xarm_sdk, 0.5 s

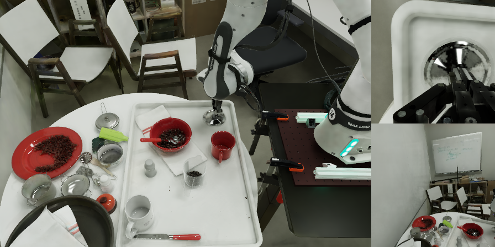R 354 -276 28, 0 1 -100, -13 99 1, 3. Camera 458 556 889, 2 -67 -74, -100 -3 0
arm.set_servo_cartesian([353.9, -276.1, 28.4, 179.4, -0.1, -172.3])
arm.set_gripper_position(25)

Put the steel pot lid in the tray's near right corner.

arm.set_servo_cartesian([356.9, -276.6, 28.6, 179.6, 0.1, -172.4])
arm.set_gripper_position(26)
